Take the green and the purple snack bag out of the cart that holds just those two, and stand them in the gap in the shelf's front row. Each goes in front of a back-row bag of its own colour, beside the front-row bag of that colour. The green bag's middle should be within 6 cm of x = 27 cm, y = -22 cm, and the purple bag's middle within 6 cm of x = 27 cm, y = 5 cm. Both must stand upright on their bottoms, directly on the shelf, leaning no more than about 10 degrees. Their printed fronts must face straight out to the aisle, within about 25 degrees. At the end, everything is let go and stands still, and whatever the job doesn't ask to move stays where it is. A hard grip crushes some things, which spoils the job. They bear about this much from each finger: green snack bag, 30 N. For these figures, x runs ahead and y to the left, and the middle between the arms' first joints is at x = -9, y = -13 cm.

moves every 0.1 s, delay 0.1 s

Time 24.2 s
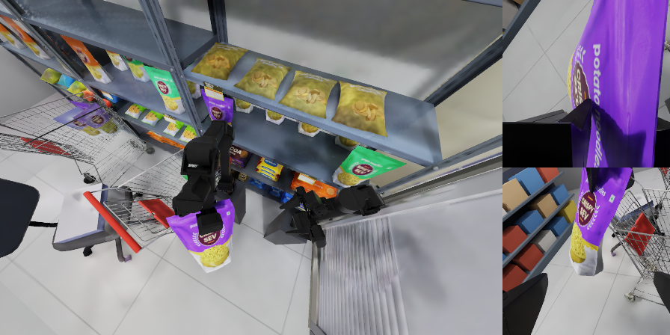C563 R525625270408534482495536593085 L467627268491584446465548580016

L526503498500506488500
L525503499501506488500
L525504501501506489500
L524504502501506489500
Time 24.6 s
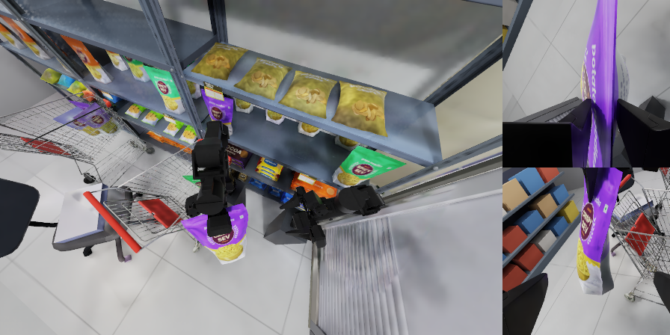C563 R525625270408534482495536593085 L477628268500585447480552583016

L522504502502505490500
L520502503501505490500
L519502504502505491500
L518503504502505492500
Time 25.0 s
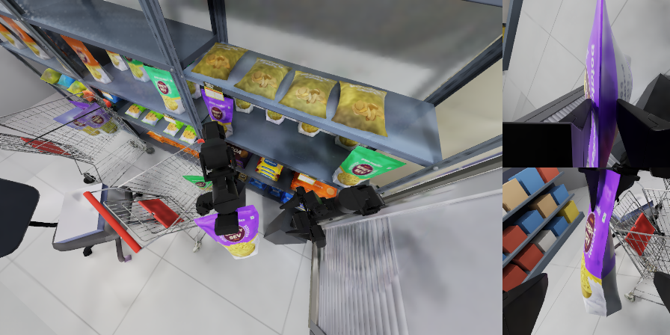C563 R525625270408534482495536593085 L485629269508585448493553585016

L516502504502504493500
L514503503502503494500
L513502503502503495500
L511502504502503496500
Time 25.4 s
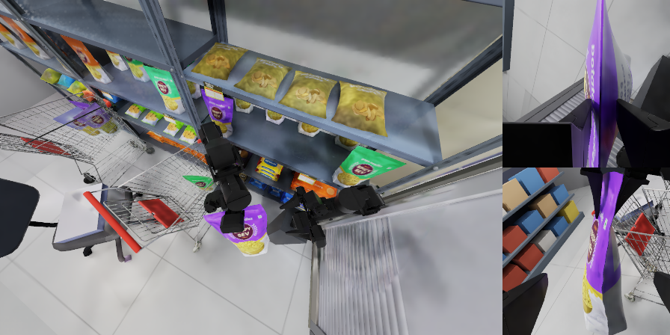C563 R525625270408534482495536593085 L491630271512585449502551586016

L509501503502502496500
L506501503502502497500
L505501502501501498500
L504501501
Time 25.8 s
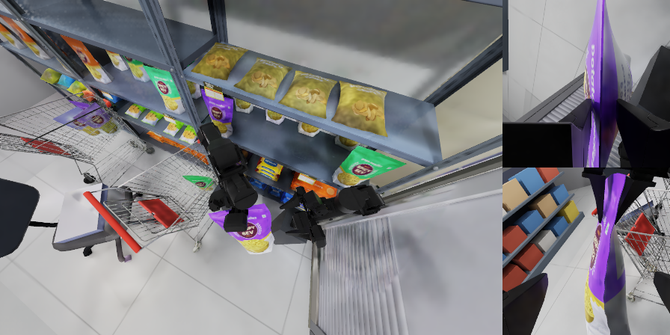C563 R525625270408534482495536593085 L494630272515586451506549587016

hold
hold
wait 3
R493502499
R477507496502499497500
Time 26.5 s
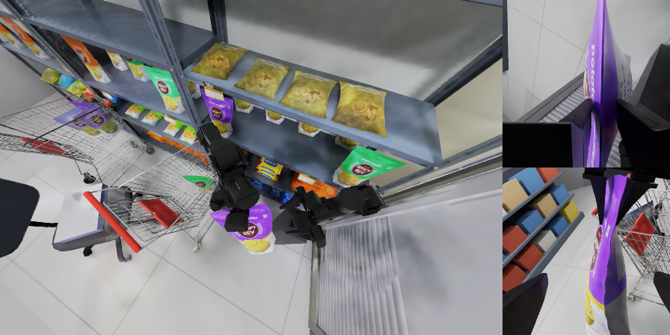C563 R524625269408534481494536593085 L494630272515586451506549587016

R459515497504499495500
R450521503503499495500
R455522508502498496500
R471516508501498497500
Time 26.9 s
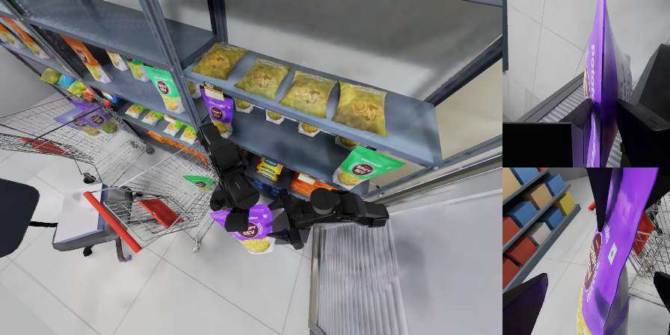C563 R507632270410540482495532594085 L494630272515586451506549587016

R487507505
R497502501
hold
hold
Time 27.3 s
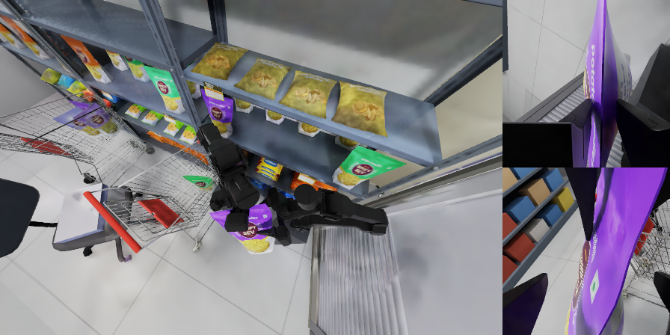C563 R503634271411542482496532595085 L494630272515586451506549587016

hold
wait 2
R500501500500500500494
R500500500500500500494
R500500500500500500488
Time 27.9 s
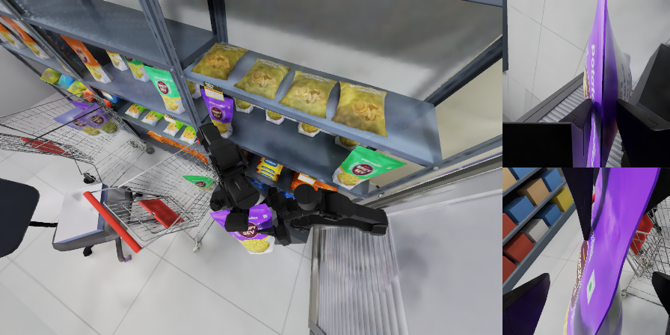C563 R503634271411542482496532595076 L494630272515586451506549587016

R500499500500500500488
R500499500500500500488
R500500500500500500488
R500500500500500500488
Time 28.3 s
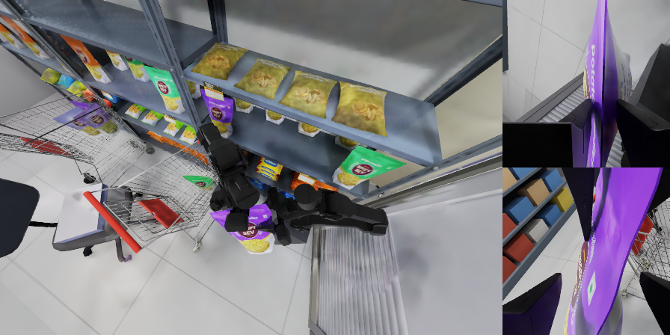C563 R503634271411542482495532595054 L494630272515586451506549587016

R500500500500500500488
R500500500500500500488
R500501500500500500488
R500500500500500500488
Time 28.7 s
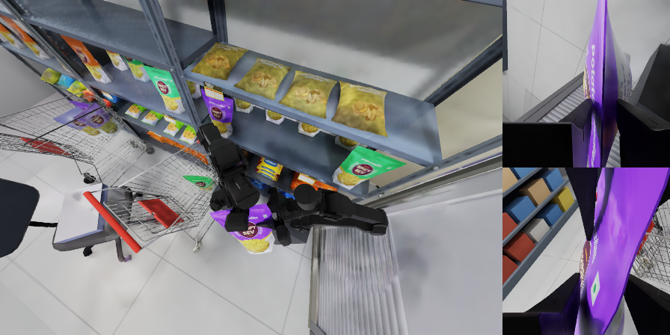C563 R503634271411542481495532595032 L494630272515586451506549587016

R500500500500500500494
R500499500500500500488
R500500500500500500488
R500500500500500500494
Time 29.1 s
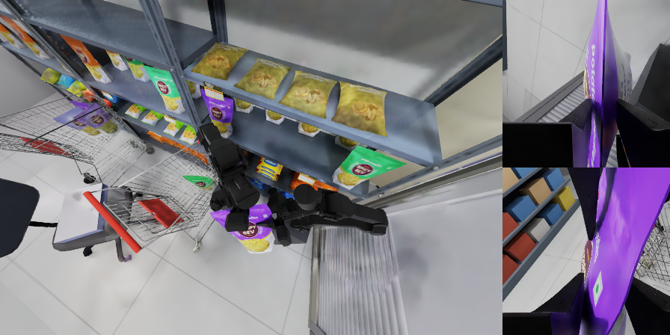C563 R504634271411542480494532594023 L494630272515586451506549587016

R500500501500501500491
R500500501500501501494
R500500500500500500494
R500500501500500500504
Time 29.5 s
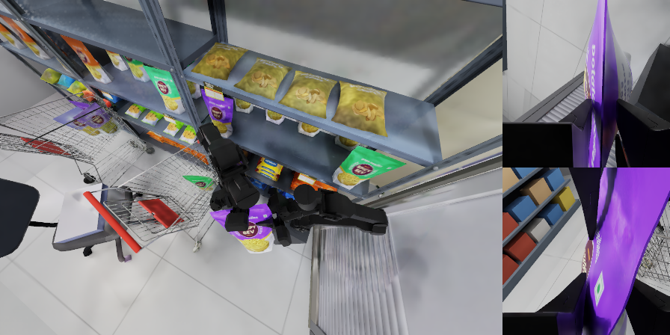C563 R503634271411542480494532594023 L494631272515586451506548587016

hold
hold
hold
hold
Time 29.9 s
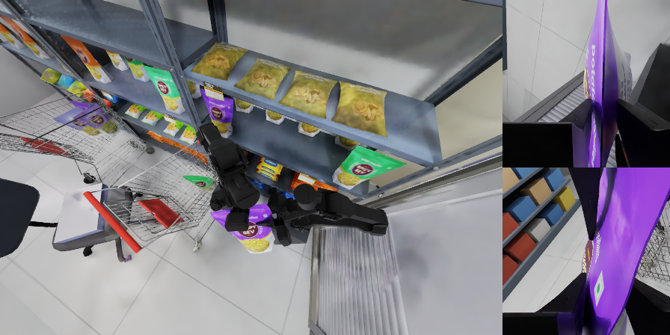C563 R503634271411542480494533594023 L494630272515586451506549587016

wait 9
L500500500500500500529
L500499500500501499529
L500499500500500500518
hold
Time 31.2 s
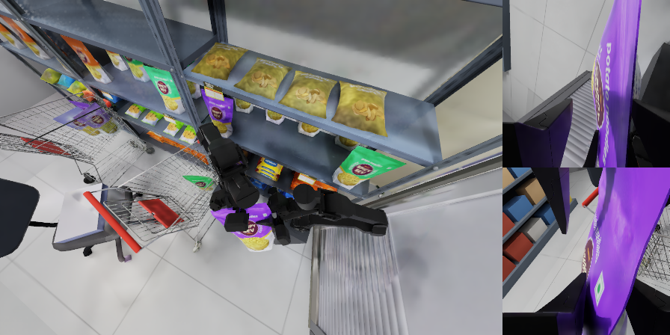C563 R503635272412543482496532595023 L494630272515585450507550587045

R500499498
hold
hold
hold
L497482511495500497540
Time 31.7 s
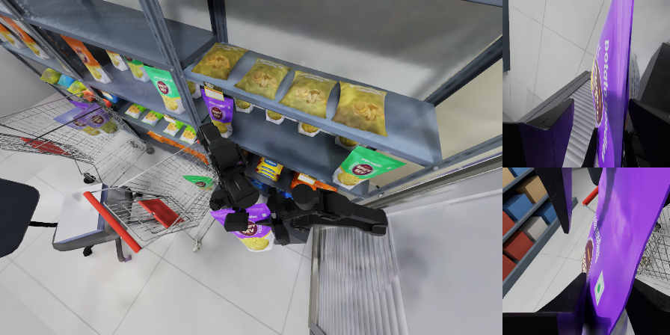C563 R503635272412543482496532595023 L494630272515585450507549587044

L494463521489500495540
L494447514484500493528
L497442501482501492507
L498441490483501493500
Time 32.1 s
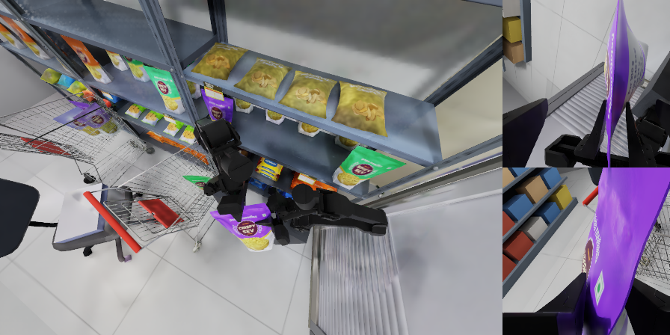C563 R503635272412543482496532595023 L492611277522573435512564576086

L497442486485500494500
L494448474488500495500
L493456464490499496500
L495476475495500498500
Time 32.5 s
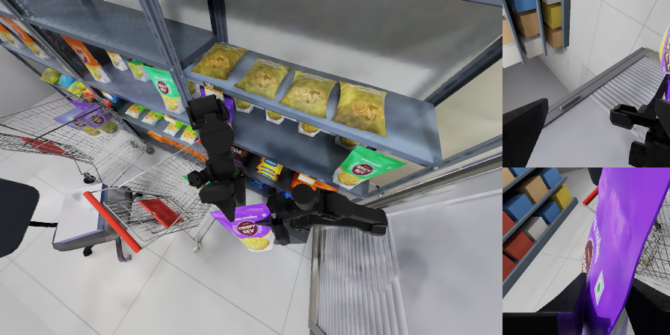C563 R503635271412543482496532595023 L490590268527557422519576562086

L499492492
hold
hold
hold
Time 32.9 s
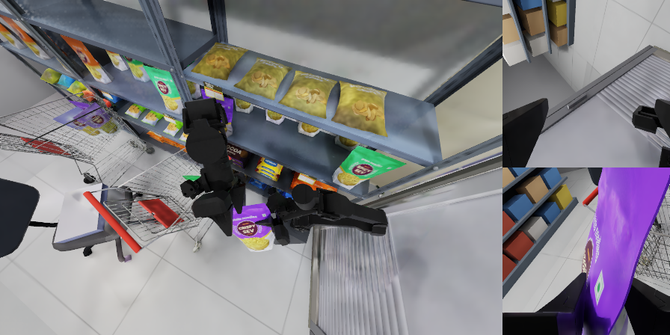C563 R503635271412543482496532595023 L490589264527557423519576563086

hold
L498500499
L495503495501501502500
L490508488501502505500
L483513482502504508500
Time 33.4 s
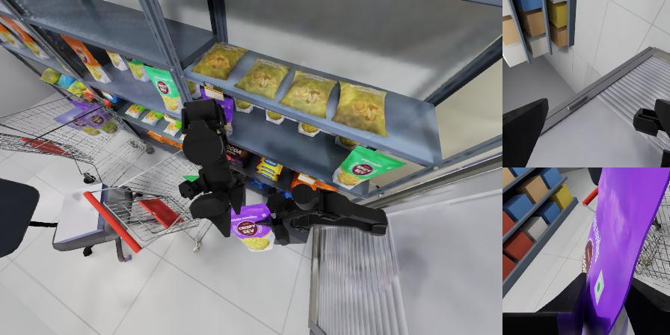C563 R503635271412543482496532595023 L488590263525558423517576563086

L476518477503506510500
L469522475504506512500
L461527472506507514500
L452531473508508515500
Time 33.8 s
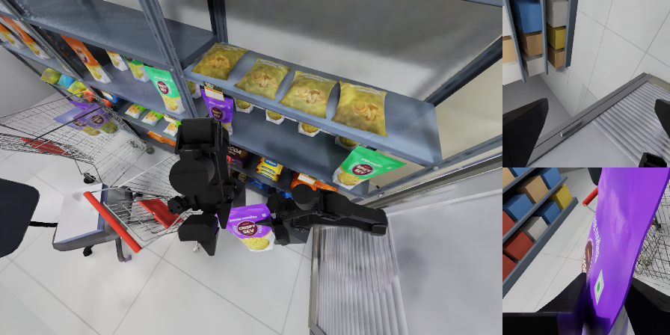C563 R503635271412543482496532595023 L474600251505566425510574567086

L444535476510508515500
L436540482512507515500
L429544488514507515500
L424548498515507514500
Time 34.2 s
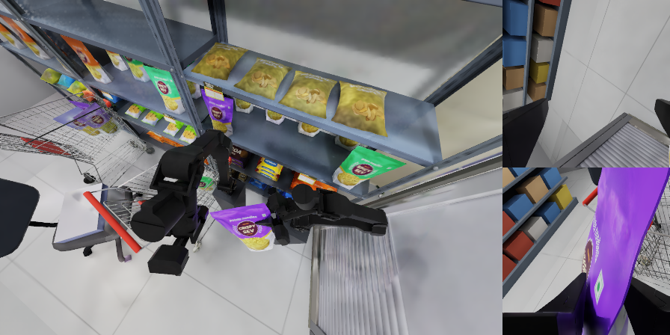C563 R503635271412543482496532595023 L451614245486576436503565576086

L420551509517507512500
L418554521519507510500
L419557533520506508500
L424559546520505505500
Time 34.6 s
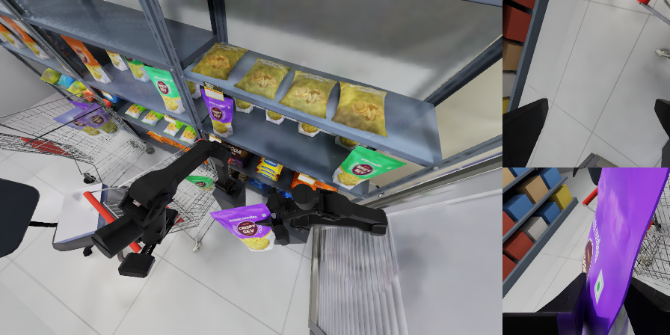C563 R503635271412543482496532595023 L419636252469586459503544590086

L430561558520505502500
L439561568520504499500
L450560575519503496500
L463558580518502494500
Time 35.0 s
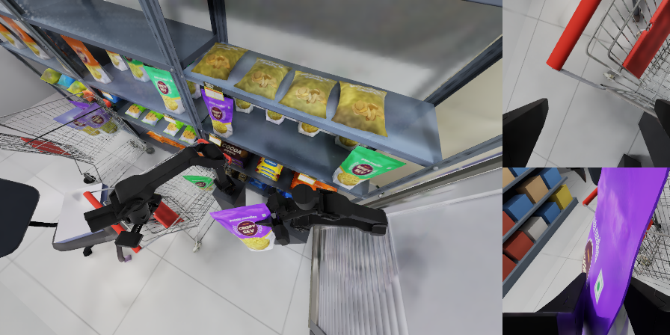C563 R503635271412543482496532595023 L393660278468594485508518598086

L476556583516502492500
L488555583513501490500
L499552580511501489500
L509548575509501488500
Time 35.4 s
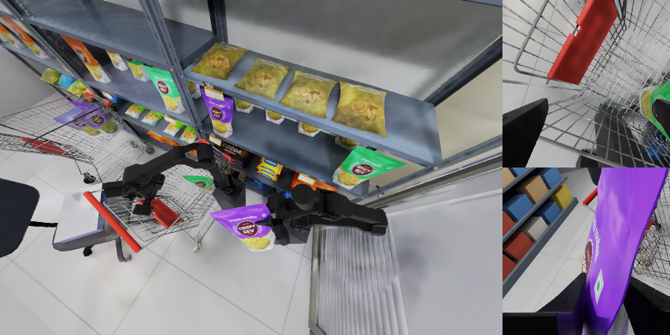C563 R503635271412543482496532595023 L387682311481598504511498599086

L518543569507501488500
L524539562504500488500
L528535553503500489500
L529531544502500490500
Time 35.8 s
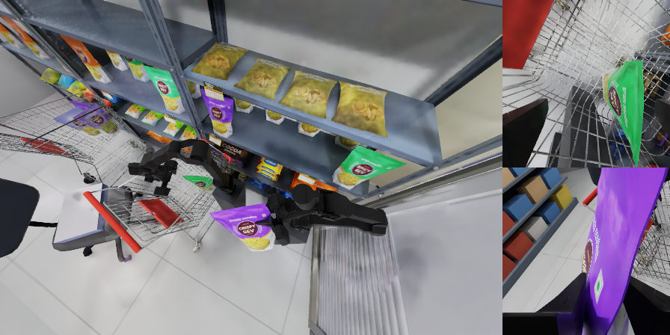C563 R503635271412543482496532595023 L395698336497599511511490599086

L529526536501500491500
L527521528499500492500
L522516520499499494500
L516512514499500496500
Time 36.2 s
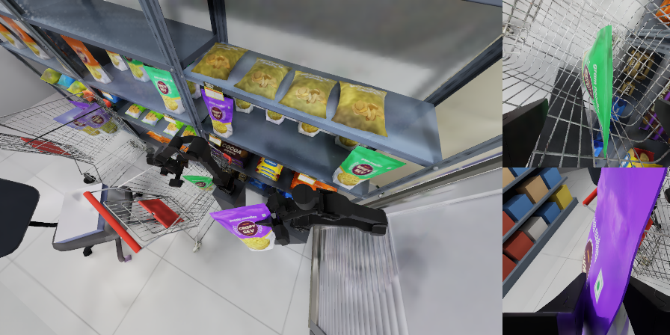C563 R503635271412543482496532595023 L406706348507599510510489599086

L510507508
L504503503
hold
hold
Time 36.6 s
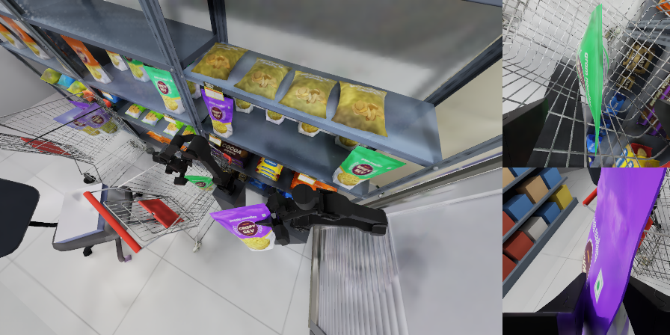C563 R503635271412543482496532595023 L408708350509599510510489599086

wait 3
R499500503501502500500
R498502513502506501500
R496505527503512502500
R496508541505518502500
